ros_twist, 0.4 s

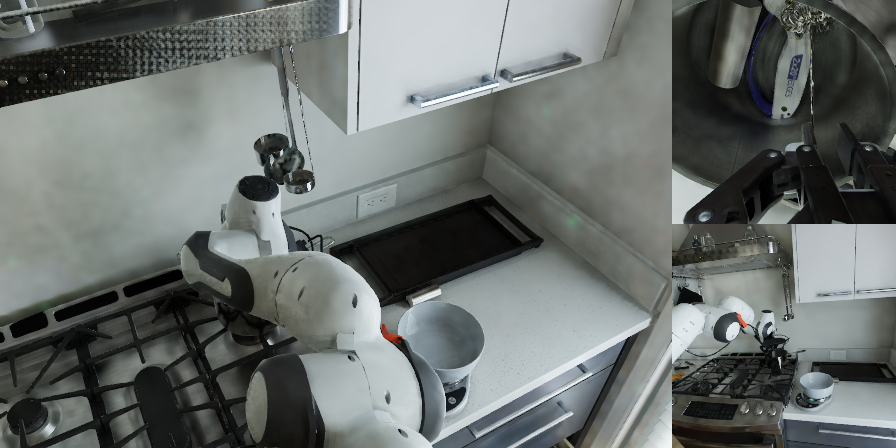R 797 238 145, 22 27 -94, -85 53 -5, 22. Camera -50 46 1035, 76 -3 -64, -4 -100 0

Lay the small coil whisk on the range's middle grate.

twist: {linear: {x: 0.002, y: 0.002, z: -0.006}, angular: {x: 0.00, y: -0.01, z: 0.01}}
gripper: {position: 0.022}
